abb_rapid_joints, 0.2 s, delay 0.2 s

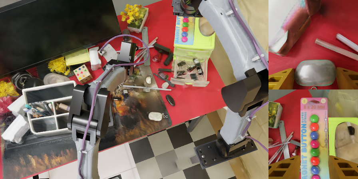R joints 6 107 120 -76 16 29, 430 -256 290, 47 -24 -85, -46 -89 -1, 32. L joints -33 135 93 -20 -36 -49, 492 45 10, 64 29 -71, 41 -91 0, 50. Camera 0 3 865, 37 -2 -93, -32 -94 -11
T_ROB_R: MoveAbsJ [5.8,106.9,120.4,-76.1,16.4,29.1], vmax, fine, tool0;
T_ROB_R: g_MoveTo 32.4;
T_ROB_L: MoveAbsJ [-33.2,135.2,92.6,-19.8,-36.2,-48.5], vmax, fine, tool0;
T_ROB_L: g_MoveTo 49.8;

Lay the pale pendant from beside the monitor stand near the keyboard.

T_ROB_R: g_MoveTo 33.1;
T_ROB_L: MoveAbsJ [-33.5,122.4,82.6,-16.4,-33.9,-43.0], vmax, fine, tool0;
T_ROB_L: g_MoveTo 7.7;
